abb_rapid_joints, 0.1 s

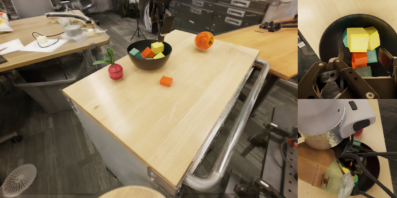R joints -11 19 9 -105 -9 133 -56, 672 -36 113, 17 -7 -98, -85 49 -18, 60. Camera 359 392 313, 46 -54 -70, -78 -63 -2
MoveAbsJ [-10.5,19.0,9.2,-104.9,-9.3,132.7,-56.4], vmax, fine, tool0;
g_MoveTo 60.1;

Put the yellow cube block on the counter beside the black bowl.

MoveAbsJ [-10.6,18.2,8.9,-106.2,-10.4,133.5,-57.0], vmax, fine, tool0;
g_MoveTo 59.9;
